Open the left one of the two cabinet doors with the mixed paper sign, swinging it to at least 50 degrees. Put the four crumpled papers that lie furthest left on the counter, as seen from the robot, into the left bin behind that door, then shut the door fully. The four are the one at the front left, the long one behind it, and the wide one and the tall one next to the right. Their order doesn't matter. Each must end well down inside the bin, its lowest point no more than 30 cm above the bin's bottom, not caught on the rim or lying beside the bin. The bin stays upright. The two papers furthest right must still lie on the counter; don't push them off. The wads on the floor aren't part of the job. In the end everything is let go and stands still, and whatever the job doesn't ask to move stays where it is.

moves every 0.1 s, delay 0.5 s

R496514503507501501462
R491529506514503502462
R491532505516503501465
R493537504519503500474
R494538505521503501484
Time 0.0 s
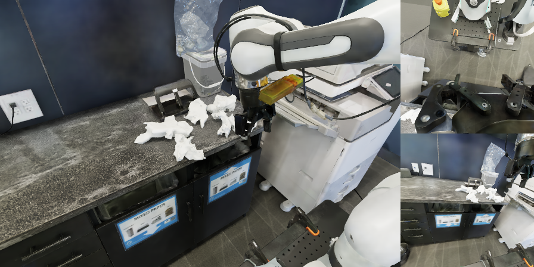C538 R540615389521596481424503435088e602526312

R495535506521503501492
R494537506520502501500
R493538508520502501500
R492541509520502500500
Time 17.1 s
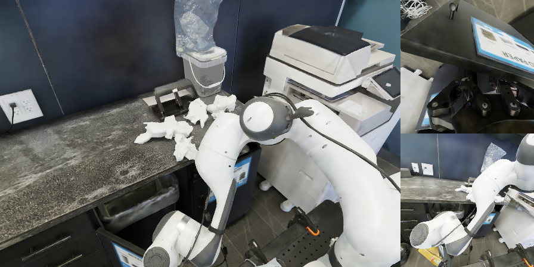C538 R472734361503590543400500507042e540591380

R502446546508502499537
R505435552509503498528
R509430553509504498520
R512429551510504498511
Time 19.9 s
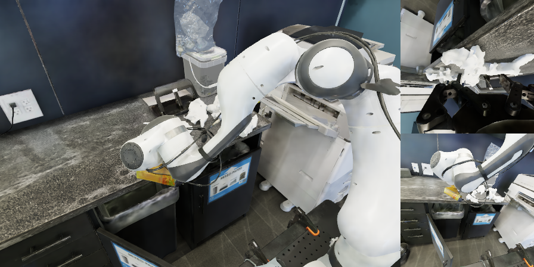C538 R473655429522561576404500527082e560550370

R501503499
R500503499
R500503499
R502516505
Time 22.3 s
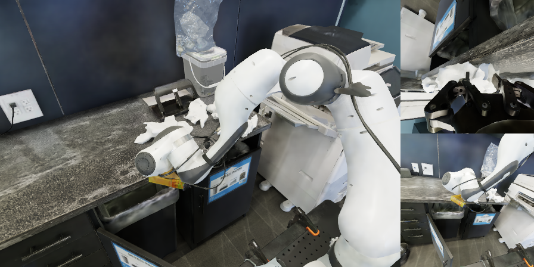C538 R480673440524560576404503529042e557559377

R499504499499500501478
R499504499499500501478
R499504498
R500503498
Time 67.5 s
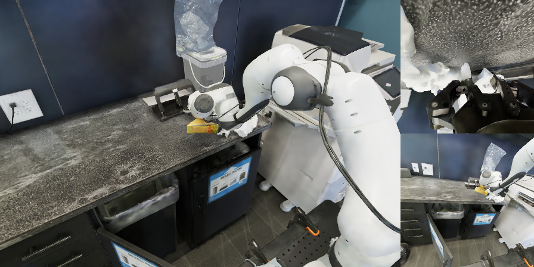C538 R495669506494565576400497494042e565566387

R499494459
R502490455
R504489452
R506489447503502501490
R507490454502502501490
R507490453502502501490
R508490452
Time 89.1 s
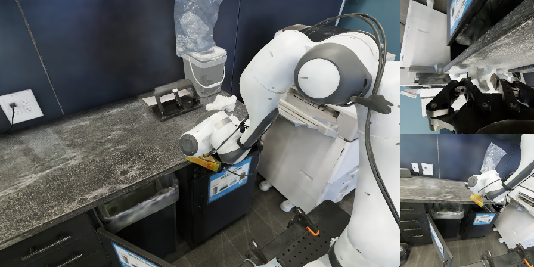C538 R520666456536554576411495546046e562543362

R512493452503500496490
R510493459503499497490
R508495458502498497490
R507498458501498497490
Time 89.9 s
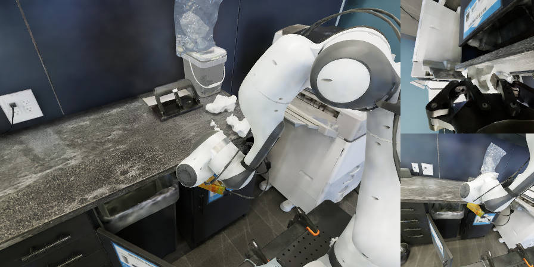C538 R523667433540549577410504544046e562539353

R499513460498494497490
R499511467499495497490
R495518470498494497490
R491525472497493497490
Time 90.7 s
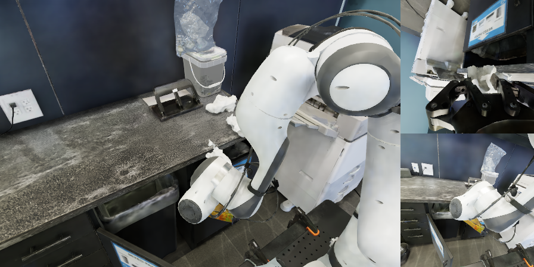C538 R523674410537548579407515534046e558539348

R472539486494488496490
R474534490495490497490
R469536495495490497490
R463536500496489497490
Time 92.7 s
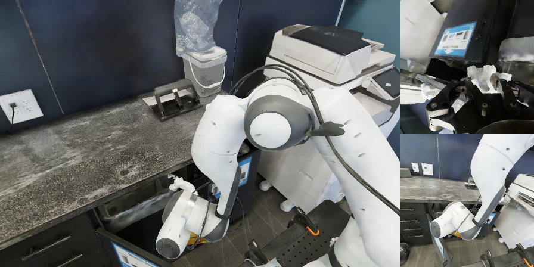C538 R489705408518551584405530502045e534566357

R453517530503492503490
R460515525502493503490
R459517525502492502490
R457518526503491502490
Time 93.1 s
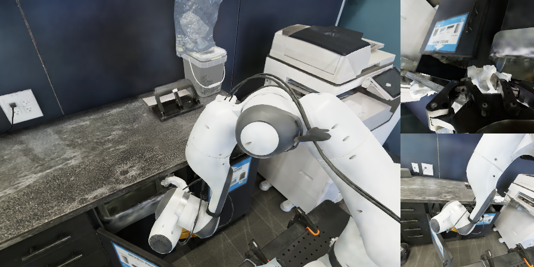C538 R479707416513548587404527500045e531572358

R453520529503491502490
R459518524503492502490
R458520524502491502490
R456521524503490502490
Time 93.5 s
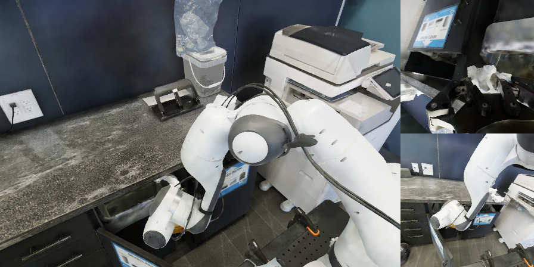C538 R470709423509546588403525497045e529579360

R453522526503490502490
R462518521502492501490
R464518519502492501490
R466517516502491501490
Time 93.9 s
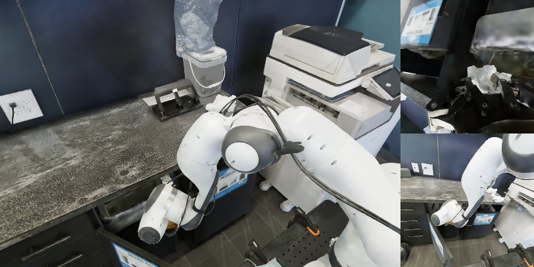C538 R462712430505544590403524494045e527586361

R467516515502491501490
R469515514502492501490
R474513511501493501490
R476511509501493501490
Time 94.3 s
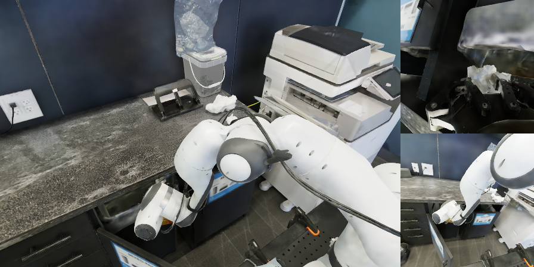C538 R453717436501543590403523490045e525596362

R478510507501493501490
R479509507501493500490
R480509506501493500490
R481509506501493500490
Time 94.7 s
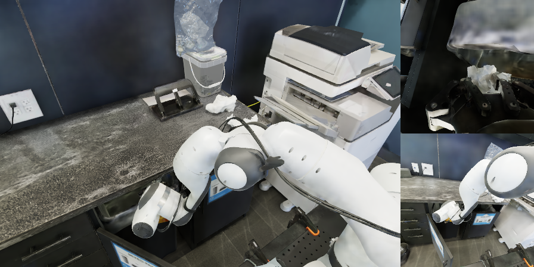C538 R448720440498542591403522488045e525602363

R481509506501493500490
R483508505501493500540
R485506504501493501540
R487505502501494501540
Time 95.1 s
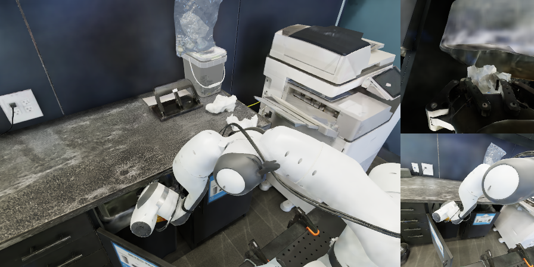C538 R445721442497542591403522486045e525606363

R489504501501494500535
R489504500501494500527
R490504500501494500518
R492503500501495500510
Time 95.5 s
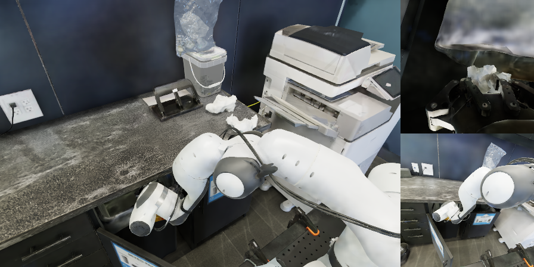C538 R443723443496542591404522485049e525609363

R494502500501497501500
R496501499
R498500499
hold
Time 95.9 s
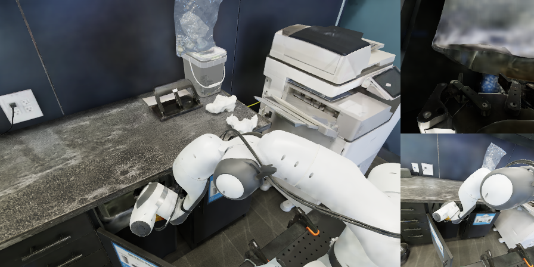C538 R441723444494541591404522483082e525610363

hold
hold
hold
hold
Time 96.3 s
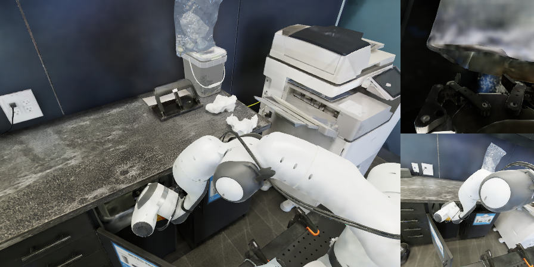C538 R440724444490541591405523480088e525611362

hold
hold
hold
hold
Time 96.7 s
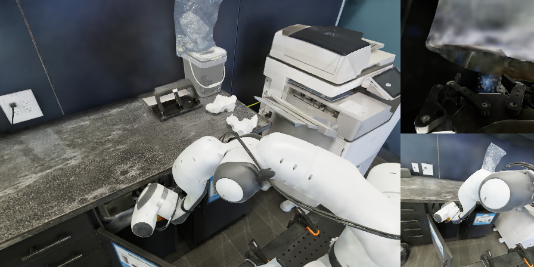C538 R439724444490540591404522480088e524611362

R501499485496503500460
R502498470492506501460
R503497455489509502460
R505494459490509501460
R508489457490509500460
R512487456490510500460
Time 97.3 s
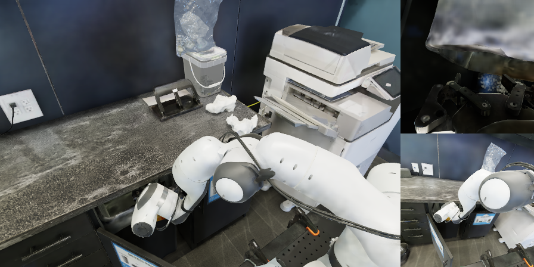C538 R439724444490540591404521480085e524611362

R514487451489511500460
R514487459491510499461
R515486457492509499470
R515487456492509500479
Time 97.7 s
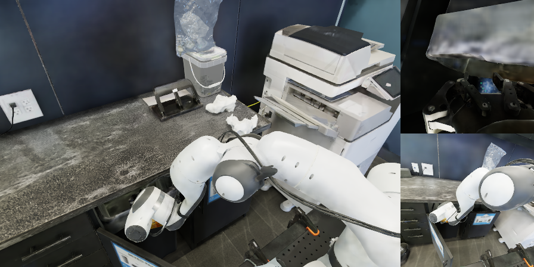C538 R437726434492548587403516482053e524609361

R516487451491510500488
R515487459493509499500
R515485458494508499500
R514485456494508499500
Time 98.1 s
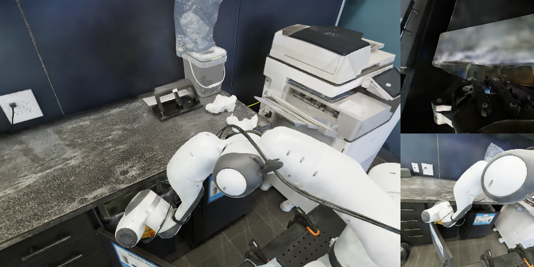C538 R437725422497557582402513487016e523604359

R515485451493508499500
R514485459495507499500
R514484458496507498500
R514484456497506498500
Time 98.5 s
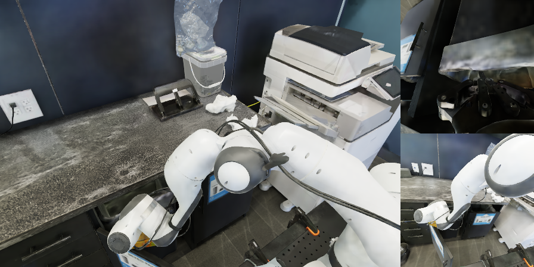C538 R437724410500563577401509492000e523599358

R514484451496506498500
R513485459497505498500
R513484459498505497500
R514484458499505497500
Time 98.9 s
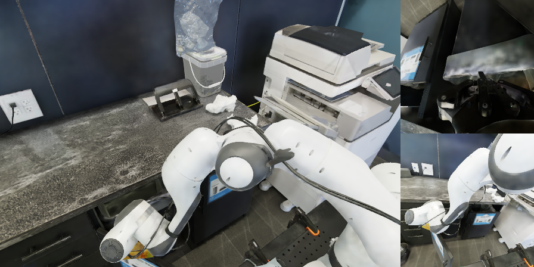C538 R438723396502569573400507497000e522595356

R514484453499505497500e496482478
R513485460500504497500e497484480
R513487459500504497500
R513489459500504497500
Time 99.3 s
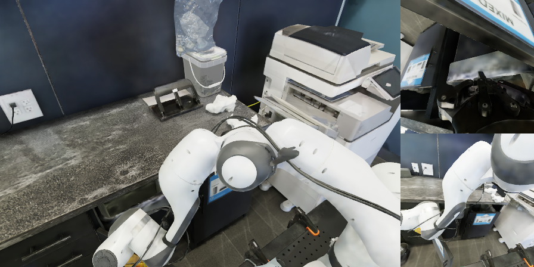C538 R438722384503572570400506499000e521593353

R514492455498505498500
R514492463499504497500
R515500464497505498500
R517509464496506499500
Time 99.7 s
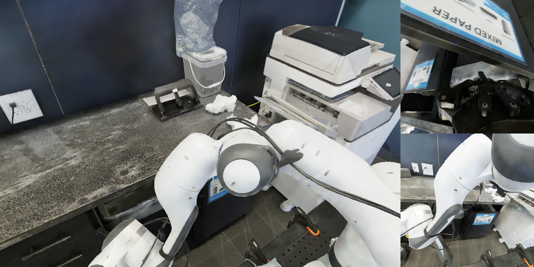C538 R438722373505573568400506501000e520592349

R517514466495506500500
R519525471493506501500
R520535477492506503500
R517533483492505503500
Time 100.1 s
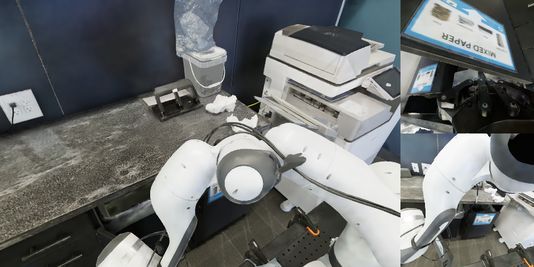C538 R439722361505574567400505502000e519592345

R520527501493503502500
R521519517495500501500
R522509532497498501500e507486518
R523502540498496500500e509480519
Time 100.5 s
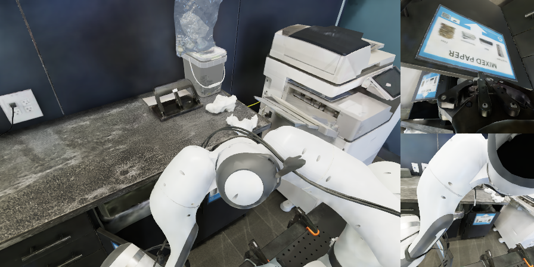C538 R442727353506577564400503506000e518593343

R523495543500495500500
R522489538502496499500
R520487541502495499500
R518487541502493499500
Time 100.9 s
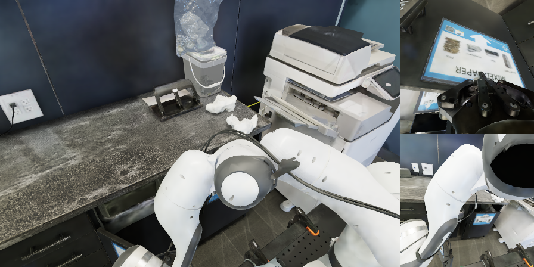C538 R448737354505581559400500508000e519595346

R516488543502491500500
R514488534502493499500
R512488537502493499500
R508488539502492499500
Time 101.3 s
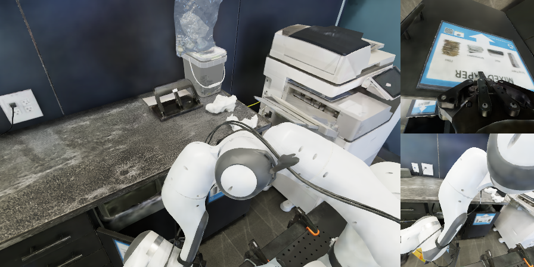C538 R452739365502581559400500504000e520594351

R505488542501490499500
R505488535501492499500
R502488538501492498500
R499489540502491498500
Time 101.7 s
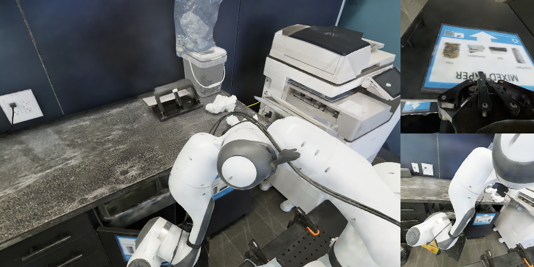C538 R455739377498580561400499498000e523591355

R495489543502490498500
R494490535502491499500
R490491538502491499500
R487492537502491499500
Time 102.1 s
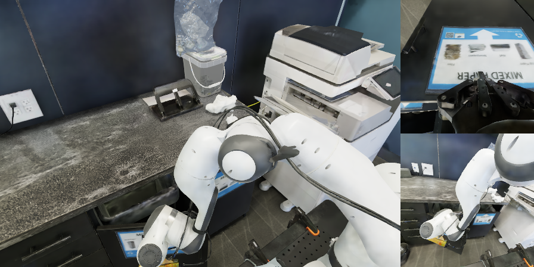C538 R456739389493579562400499491000e525590359

R485494535501492499500
R487496527501494499500
R486498523501494499500
R486500519501495499500
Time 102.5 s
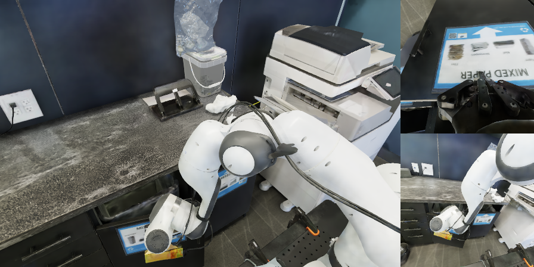C538 R456738401488577563402499483000e527590363

R487502516500495499500
R488502515500495499500
R489502513500496499500
R491502510500497500500
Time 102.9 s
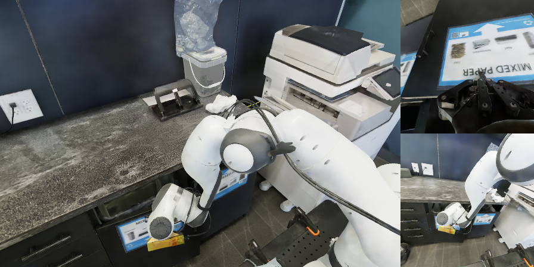C538 R453736410485576563403500478000e528591366

R491501509500497500500
R491501509500497500500
R491501510500496499500
R491500511500496499500
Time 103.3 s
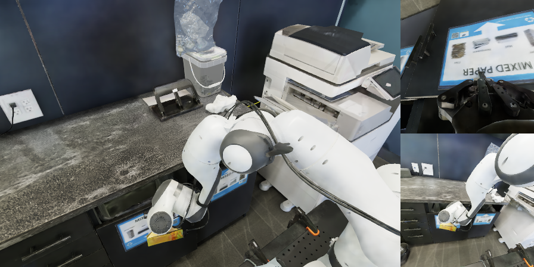C538 R451736415483576563403500474000e529593367

R492500509500497499500
R493500506
R494500505
R494500505
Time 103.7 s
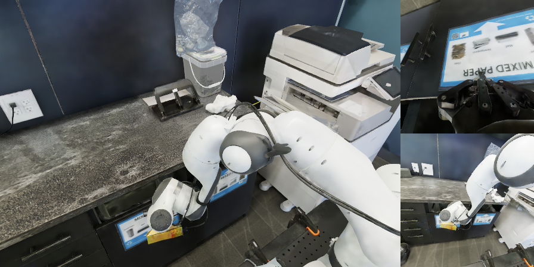C538 R450736416482576563404499473000e529594368

R494499505
R494499505
R494498505
R495498505
